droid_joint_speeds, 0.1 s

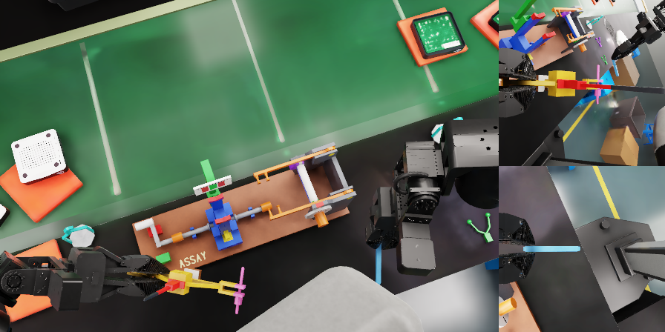R joints -59 -81 80 -134 9 -14 79, 211 -235 176, -24 11 -96, 41 91 0, 7. L joints -41 74 -70 -101 26 -33 -59, 281 152 198, -25 -82 -52, -86 44 -27, 8. Camera 153 38 1142, 28 -9 -96, -32 -95 0

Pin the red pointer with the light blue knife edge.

[0.00, 0.15, -0.03, -0.02, 0.03, 0.17, 0.03, 1.00, 0.00, 0.00, 0.00, 0.00, 0.00, 0.00, 0.00, 1.00]
